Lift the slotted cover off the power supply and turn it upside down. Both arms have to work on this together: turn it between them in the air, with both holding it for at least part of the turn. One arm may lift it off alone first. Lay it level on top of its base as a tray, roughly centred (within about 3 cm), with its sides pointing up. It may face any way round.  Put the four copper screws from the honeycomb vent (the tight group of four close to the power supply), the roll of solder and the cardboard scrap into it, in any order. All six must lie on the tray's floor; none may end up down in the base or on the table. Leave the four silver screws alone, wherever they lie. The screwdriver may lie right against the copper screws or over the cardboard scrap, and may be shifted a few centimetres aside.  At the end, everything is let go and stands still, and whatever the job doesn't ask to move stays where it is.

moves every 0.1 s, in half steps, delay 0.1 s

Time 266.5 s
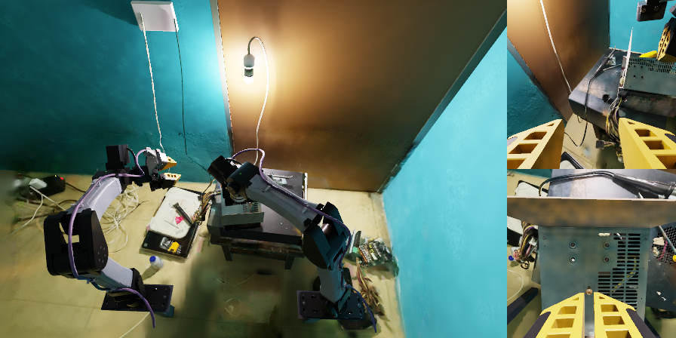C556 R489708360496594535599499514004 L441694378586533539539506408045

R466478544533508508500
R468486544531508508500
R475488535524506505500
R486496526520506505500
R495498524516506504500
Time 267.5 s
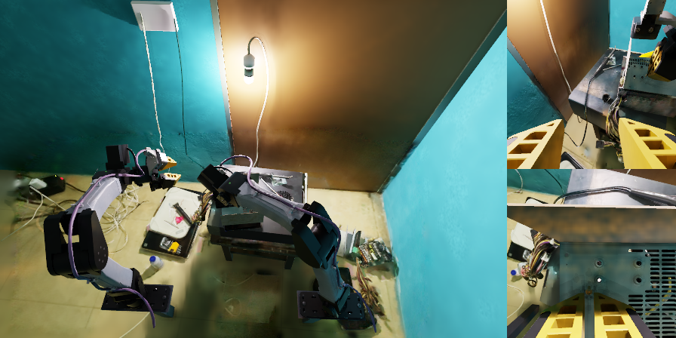C556 R484714363496590544599499512004 L441694378586533539539506408045

R495488520513504506500
R497484520514504504500
R498482518514504504500
R498480518512504504514
R500482518512504504509
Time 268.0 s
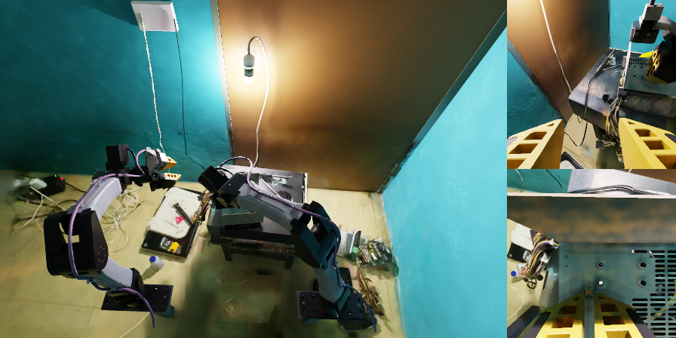C556 R484715363495589545599500512008 L441694378586533539539506408045

R500482518512504504500
R500482516512504504500
R501484510508504503500
R501486506506502503500
R502488502
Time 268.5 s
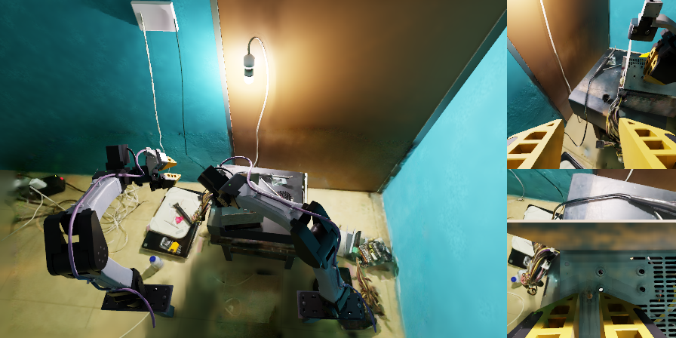C556 R484714365495587548599500511013 L441694378586533539539506408045

R500488502
R500488500
R500486500
R500486500
R500488500
R500488500
R500490500
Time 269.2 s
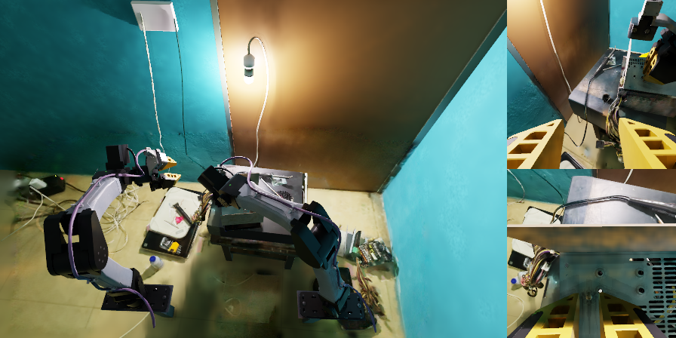C556 R484714366495587549599500511013 L441694378586533539539506408045

R500494500
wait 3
R502474498
R502446498
R529432494492496497500
R554430489486492496500
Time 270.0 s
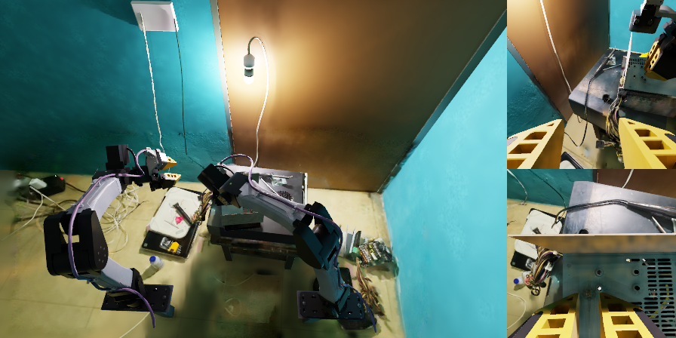C556 R483708366493586550599502511013 L441694378586533539539506408045

R555458481485492494500
R571486485479488491500
R577508486475484491500
R591522484471480490500
R575526482473482490500
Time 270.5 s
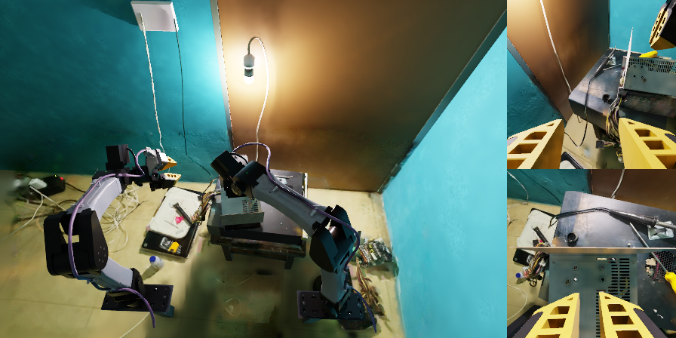C556 R497701367493589545599501513013 L441694378586533539539506408045

R571526483475480493500
R569528485474476495500
R581532485470474496500
R568526489474480497500
R564528490474478497500
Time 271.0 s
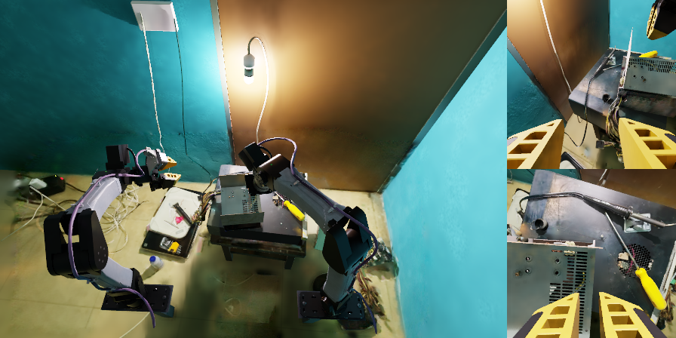C556 R513703369493593535598501518013 L441694378586533539539506408045

R562534490472474496500
R572542491468472498500
R562536490472478498500
R550556488468474496500
R538576487463468493500
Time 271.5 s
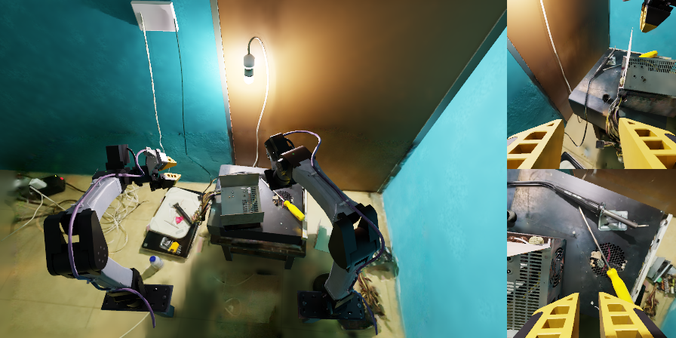C556 R527704372492596527597501526013 L441694378586533539539506408045

R536592489459468490500
R525612491457470486500
R507612491459470487500
R491596491465470489500
R487584488473476492500
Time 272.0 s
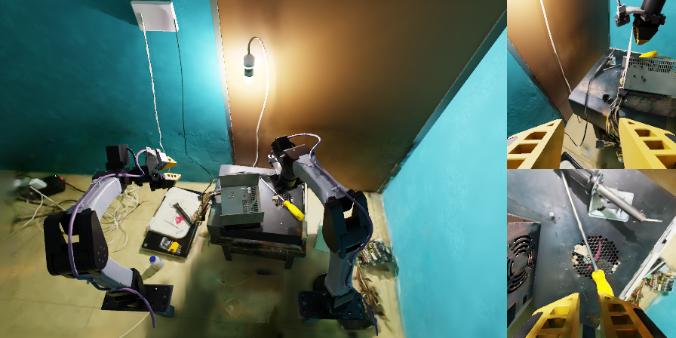C556 R532721373498600509592498540013 L441694378586533539539506408045

R484572484478482495500
R480564481482486496500
R480560481484488498500
R483564480484492498500
R489562476484494498500
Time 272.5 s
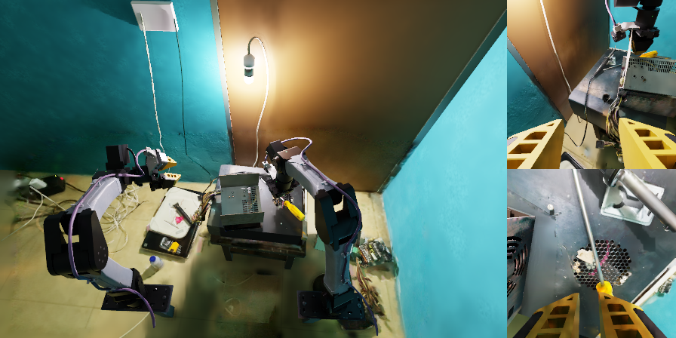C556 R530727373499600505589498546013 L441694378586533539539506408045

R491562475484494498500
R489562474484494498500
R489560474486494498500
R489560474486496498500
R491560475486496498500
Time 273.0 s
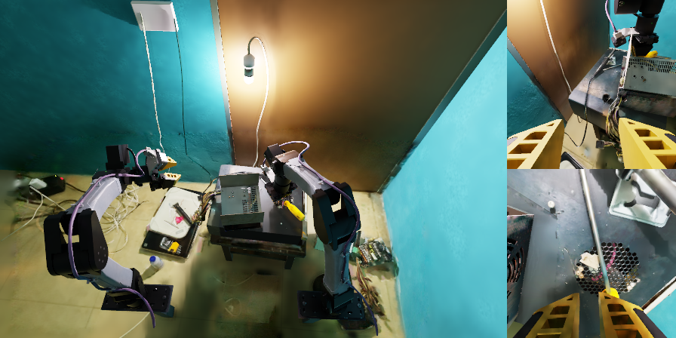C556 R529731372500600504588498547013 L441694378586533539539506408045

R493552479486496498500
R493546479486498498500
R495544479486498498500
R495542477484498498500
R497542477484498498500
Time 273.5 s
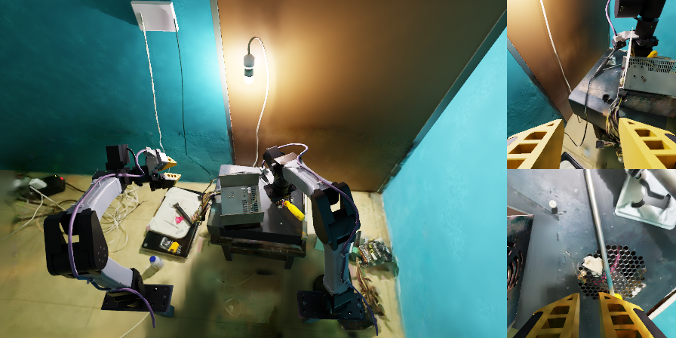C556 R529733372499600505588498547013 L441694378586533539539506408045

R497542477484498498500
R497534479486498498500
R496520483492498501500
R495506491
R497500496
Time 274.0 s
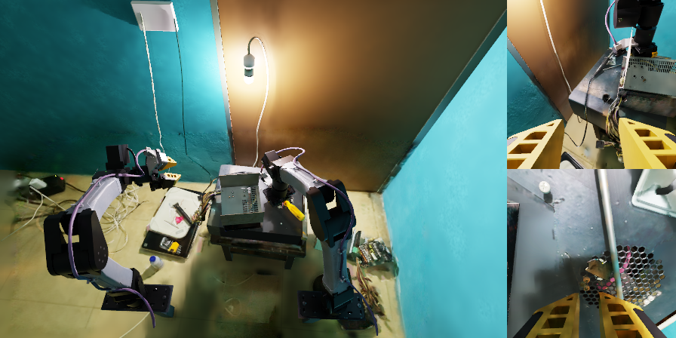C556 R529738369501600500588499548013 L441694378586533539539506408045

R496498499
hold
hold
hold
hold
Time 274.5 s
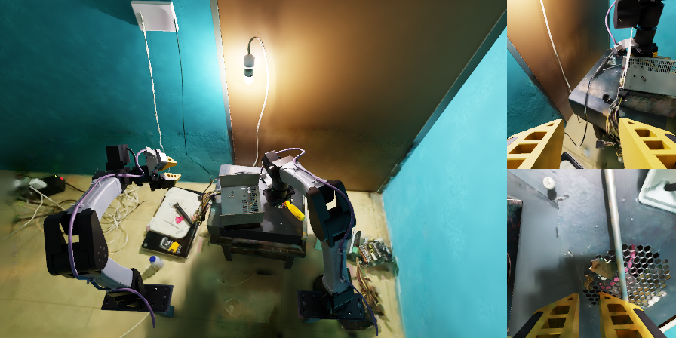C556 R528738369500600499588500548013 L441694378586533539539506408045

R502502500498500498500
R502508498
R503514496496500497500
R503518496494500497500
R503518496494500497500
R503514496
R502508498
R502508498
R502510498496500497495
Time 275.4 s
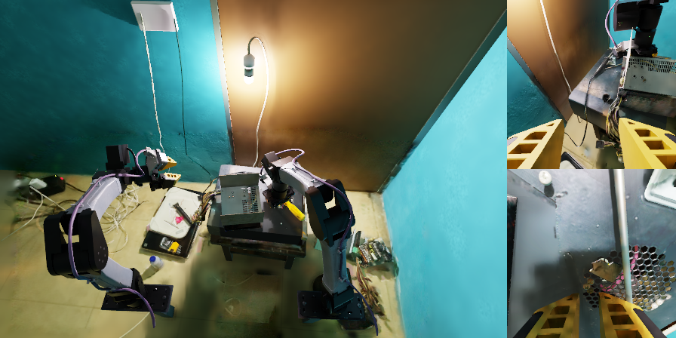C556 R528739369501600498588501548013 L441694378586533539539506408045

R502510498496500497495
R502508498496500497495
R500508498496500499495
R500508498
R500508498
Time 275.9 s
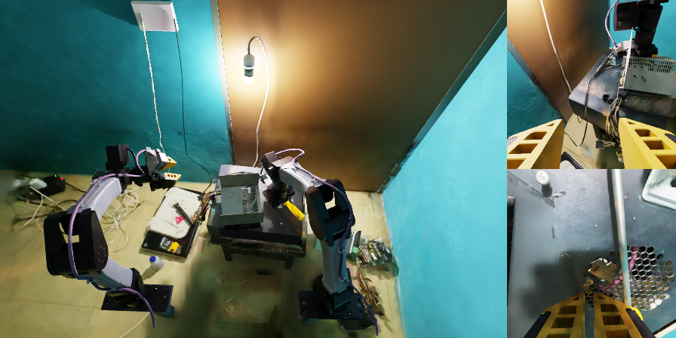C556 R528739369501600498588500548004 L441694378586533539539506408045

R500508498
R500508498
R500502500498500500507
R498494502502500500500
R498496500
R498496500
R500496502
R500496500
R498496500
R498496500
R500496500
R500496500
R500496500
R500496500
R500496500
R500496500
hold
R498488502502500502500
R497480504506500503500
R497480506506500503500
R497478506506500503500
R500466502504500503500
R504452497500500500500
R509438495498500500500
R515426496496498499500
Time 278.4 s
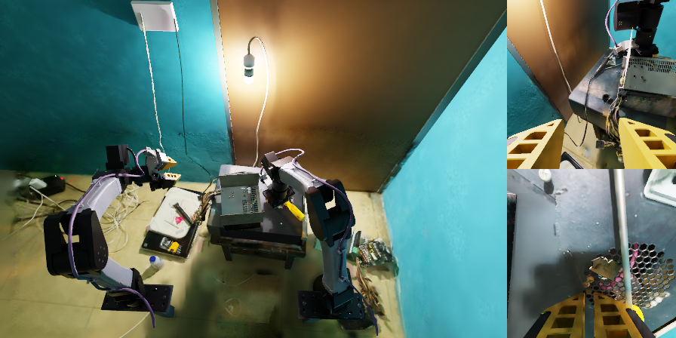C556 R528738368502600497588500548004 L441694378586533539539506408045

R518400502501502504500
R521380509507506507500
R516354504514514514500
R514338502522524519500
R501350494522534517500
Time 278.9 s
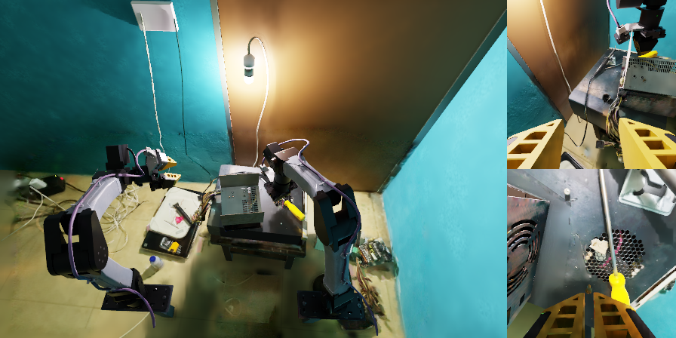C556 R528720369497600503589502546004 L441694378586533539539506408045

R487368488520542513500
R462402495521544509500
R442424496526544505500
R454444500522534503500
R454450514530534504500
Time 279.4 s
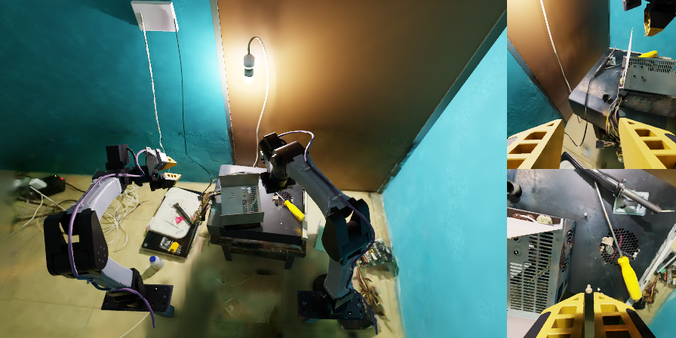C556 R518706365492599515596503528004 L441694378586533539539506408045

R450450530540536505500
R448450540544534506500
R432460539546530506500
R432470543546530504500
R435480546544530504500
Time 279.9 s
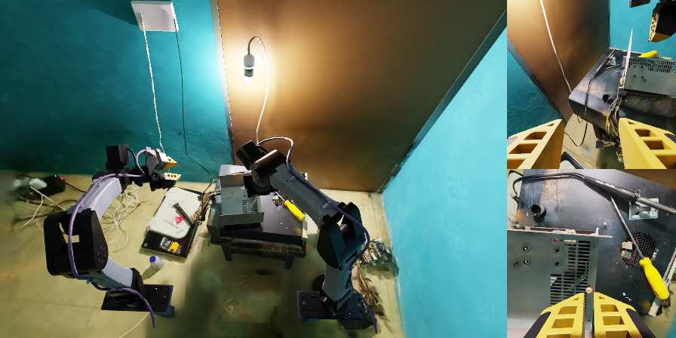C556 R506704365495595531599500516004 L441694378586533539539506408045

R429492545542524504500
R425506545538520503500
R425508545536518503500
R442500543532514502500
R450494540529512506500
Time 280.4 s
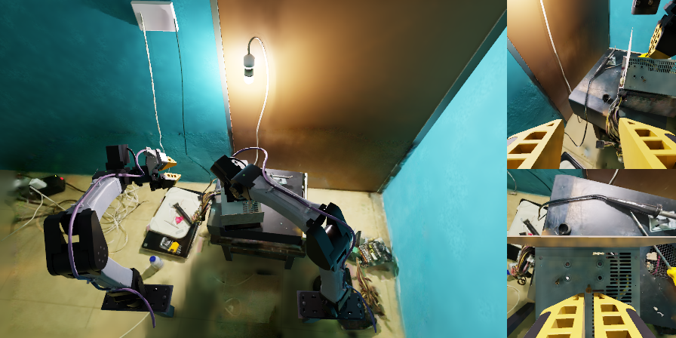C556 R491708365497589545599497511004 L441694378586533539539506408045

R459490539529510508500
R459492535527508510500
R467498532521506507500
R482512528516506502500
R495520526512508500500
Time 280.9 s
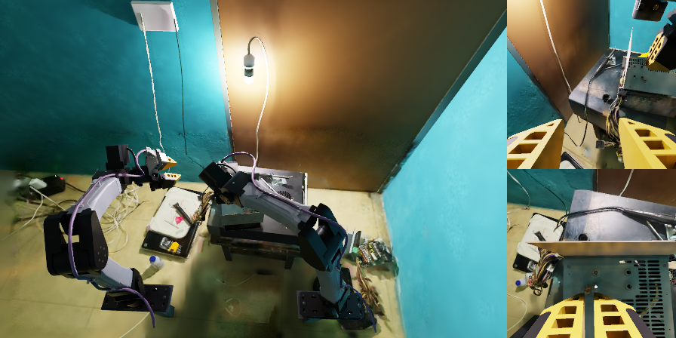C556 R484708366493585553599502511004 L441694378586533539539506408045

R499524522510508497500
R497522522510506497500
R497520522510506499500
R497520520510506499500
R497520520510506499500
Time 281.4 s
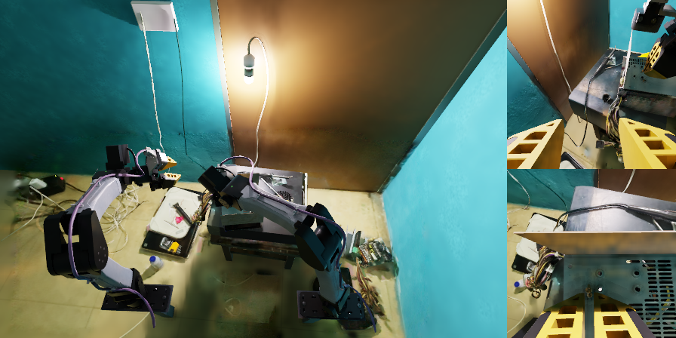C556 R484712366493585553599501511004 L441694378586533539539506408045

R497512522510506499500
R499506524510506499500
R501504524510506497514
R503504523510506497509
R503504523508506497500
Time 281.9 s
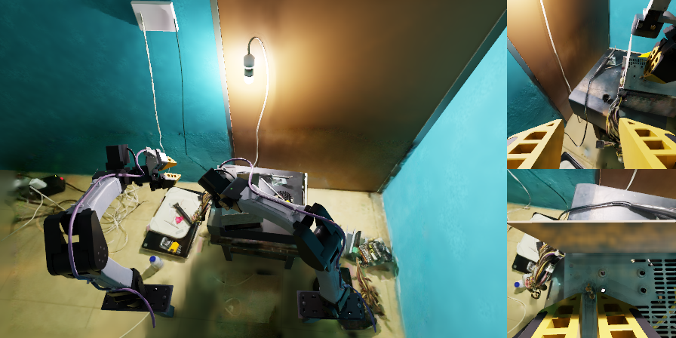C556 R483713366493584553599502511015 L441694378586533539539506408045

R503504523508506497500
R503502521508506497500
R502496516506504499500
R500492512
R501492508
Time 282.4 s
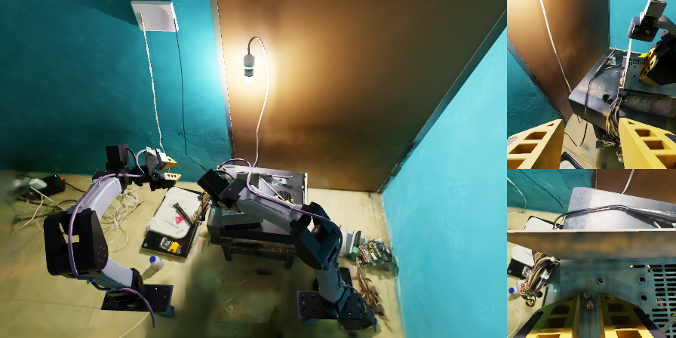C556 R483715367495583556600499510013 L441694378586533539539506408045

R499494506
R497494504
R498494502
R498494502
R498494502
R496494501
R498496500
hold
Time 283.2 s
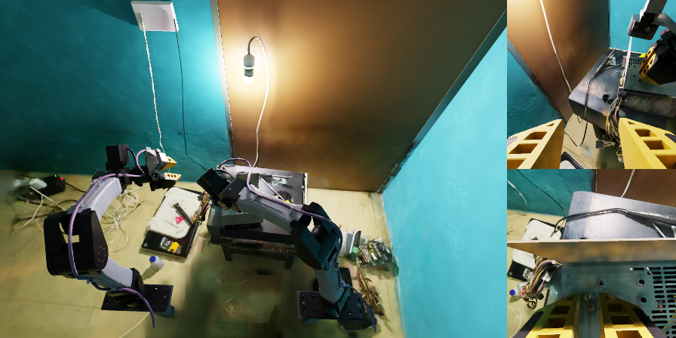C556 R483714368495582557600500509013 L441694378586533539539506408045

hold
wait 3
R500474498
R503448496
R524432489494500501500
R552436477488502500500
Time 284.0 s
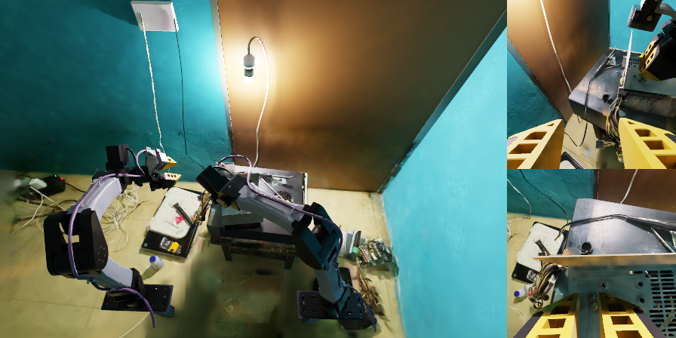C556 R481708369493581558600502509013 L441694378586533539539506408045

R585460469480502499500
R603464469477502503500
R611476468475502505500
R581494468478498501500
R573510469474494499500
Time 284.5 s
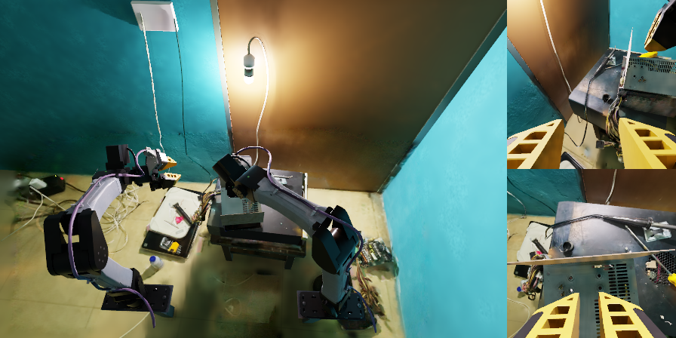C556 R498702369494586551600505503013 L441694378586533539539506408045

R574522472472494500500
R593526470468494500500
R580514474476496501500
R572512473475494503500
R570520471471492504500
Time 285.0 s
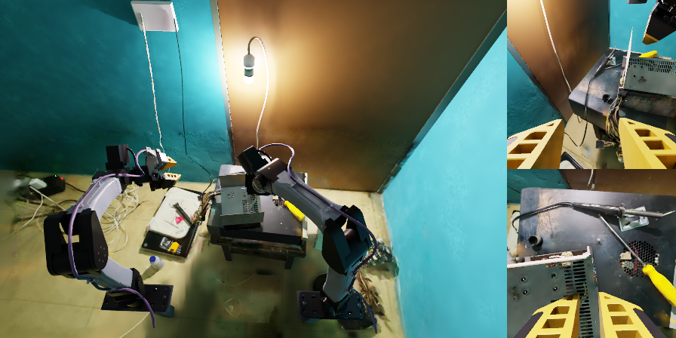C556 R511706370495591540600506499013 L441694378586533539539506408045

R581530470467494504500
R568524473471494502500
R558534471470494500500
R552546473466492499500
R558562475460492499500
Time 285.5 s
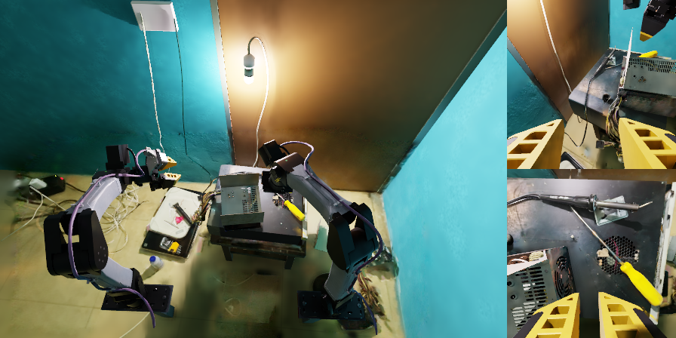C556 R523710371494596529600507496013 L441694378586533539539506408045

R550586485454494494500
R528594488453492492500
R506576489458490494500
R490558487470490498500
R486542482478492499500
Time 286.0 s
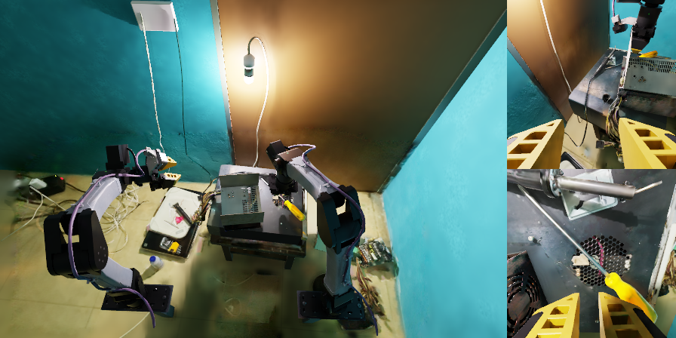C556 R530727374500600508600500495013 L441694378586533539539506408045

R485536480480494499500
R487530480484496500500
R485528478486496502500
R483524476488494502500
R483524478490496503500
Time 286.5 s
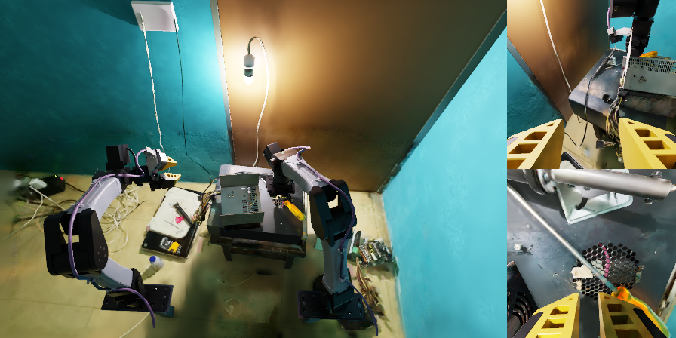C556 R529733375502600503600498495013 L441694378586533539539506408045

R483526480490496503500
R483526480491496505500
R483526480491498505500
R483528480491498505500
R485528476490498503500
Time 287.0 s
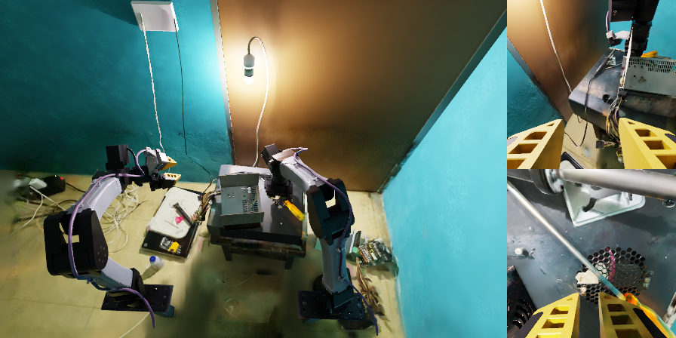C556 R528735375501600504600499496013 L441694378586533539539506408045

R490526472488498502500
R492520471488498502500
R492518473490498503500
R494516473490498503500
R494516471490498503500
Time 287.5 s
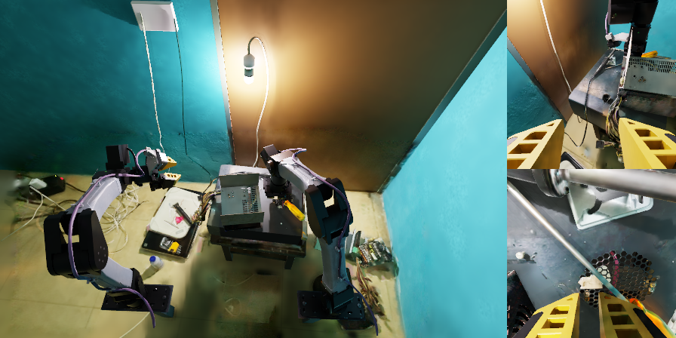C556 R527736375501600504600499497013 L441694378586533539539506408045

R496514473490498501500
R496510481492500501500
R497504490
R501504492
R503502492
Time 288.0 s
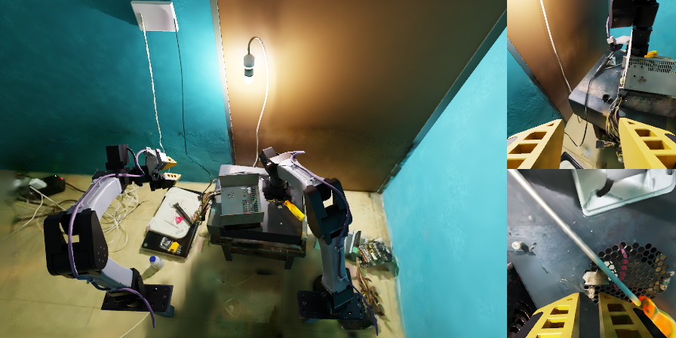C556 R526738373500600501600500497013 L441694378586533539539506408045

R505502495
R505502495
R505502495
R505500495
R505500495
R503500496
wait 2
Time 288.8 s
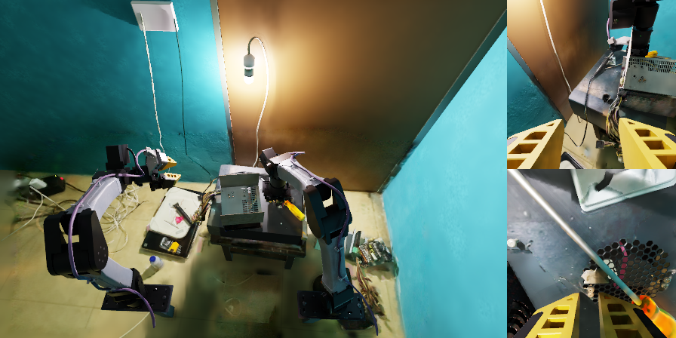C556 R526738372500600499600500497013 L441694378586533539539506408045

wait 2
R500504500
R502510498498500500500
R503516496496500497500
R502518498496500497500
R500512500
R500510500
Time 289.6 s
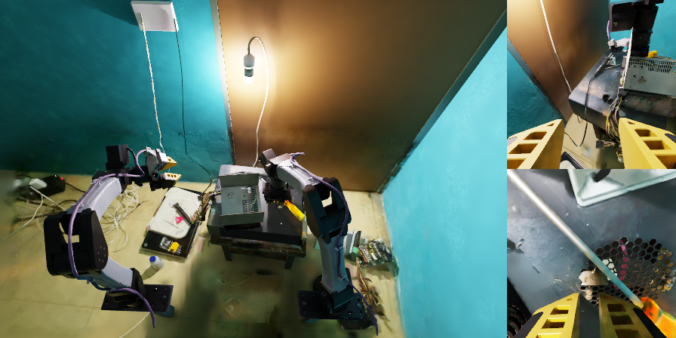C556 R526739371501600498600499497013 L441694378586533539539506408045

R500510500
R500510500
R500510500498500500495
R500510500498500500495
R502510500498498498495
R502508500498500498495
R502508502498500498495
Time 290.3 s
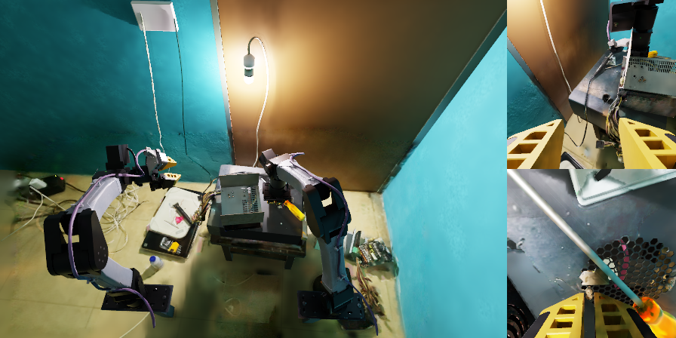C556 R526739371501600497600499497004 L441694378586533539539506408045

R500508502
R500508502
R500508500
R500502502500500500507
R499496504502500500500
R499496504
R499496504
R499496504
R499496504
R499496504
R499496504
R499496504
R499496504
R499496504
R499496504
R499496504
R499496504
R499496504
R499496504
R499496504
R499496504
R499496504
R499496504
R499496504
R499498504
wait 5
R500488498
R503478496498500500500
R505462493
R510450489
R516436486500498500500
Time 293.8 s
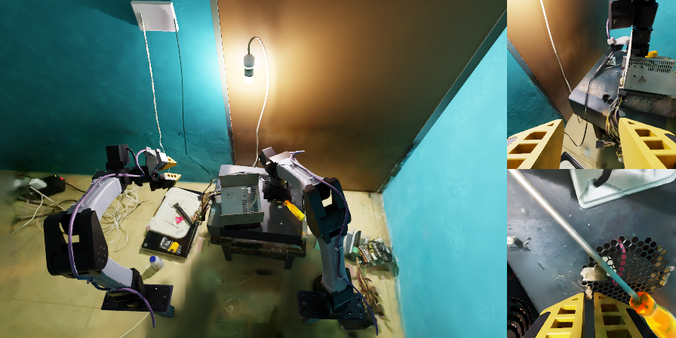C556 R526737372501600497600499497004 L441694378586533539539506408045

R522418483502496502500
R520386483511496506500
R522364483521496511500
R515362476523498509500
R506374467521498507500
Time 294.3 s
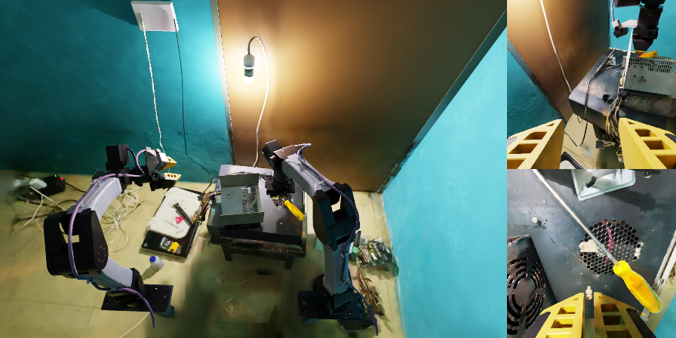C556 R528719370498600505600502498004 L441694378586533539539506408045

R484410466516500498500
R467438471513502492500
R439458486519502490500
R430464499527504494500
R446474509527506496500
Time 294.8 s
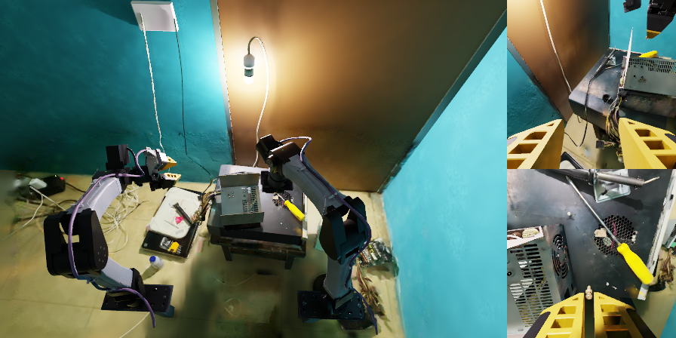C556 R519707366499599515600501500004 L441694378586533539539506408045

R443480521533506498500
R433482531540506499500
R427482537542504502500
R415492535542500504500
R413502533540498503500
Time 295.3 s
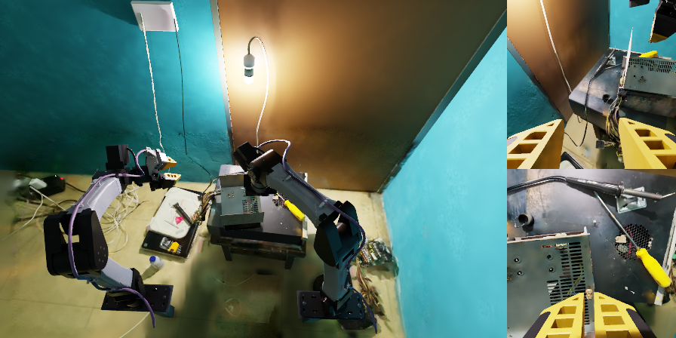C556 R507704365501595531600498502004 L441694378586533539539506408045

R411510531536498503500
R432508527530498504500
R443514523526500505500
R453514522523500507500
R455522516519498507500
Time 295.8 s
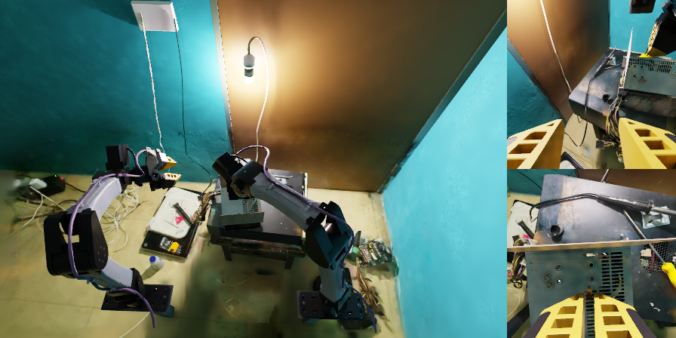C556 R495706367498590543600499506004 L441694378586533539539506408045

R464528509514498504500
R479536507510500501500
R487536506508500499500
R491536505508500499500
R489536505506500499500
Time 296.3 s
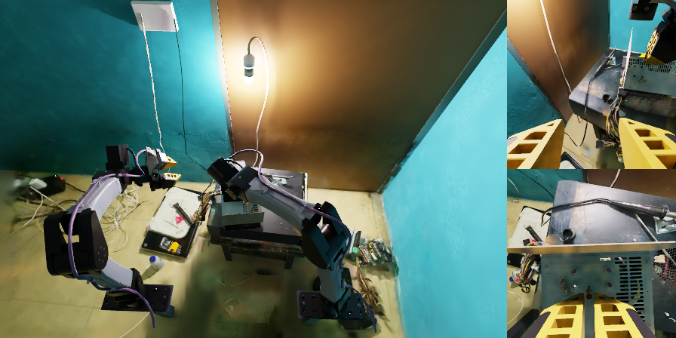C556 R491709366497589546600500508004 L441694378586533539539506408045

R489534505506500501500
R489534505506500501500
R492534503506500501500
R492528503506500501500
R491522505506500501500
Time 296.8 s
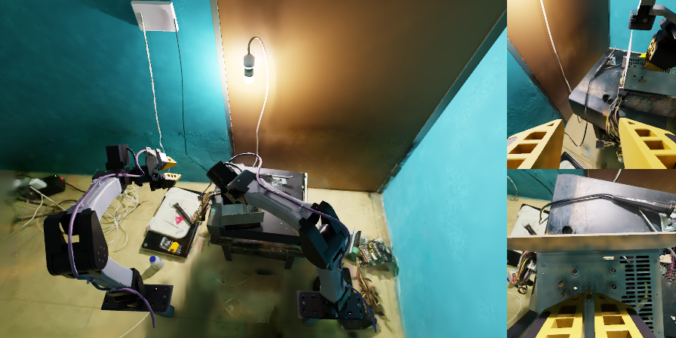C556 R490713366496589546600499509004 L441694378586533539539506408045

R493518505506502501514
R493518505506502499509
R495520505
R495518505
R496516503
